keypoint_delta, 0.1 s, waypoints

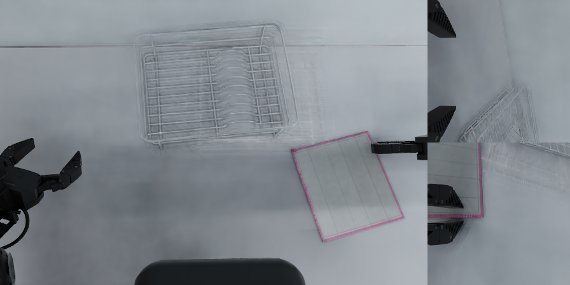R 484 833 241, -41 89 23, 90 35 25, 22. L -333 734 211, 22 59 78, 97 -1 -26, 108. Camera 854, 3 96 29, 100 -4 0

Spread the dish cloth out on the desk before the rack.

R497503503508505498500501496
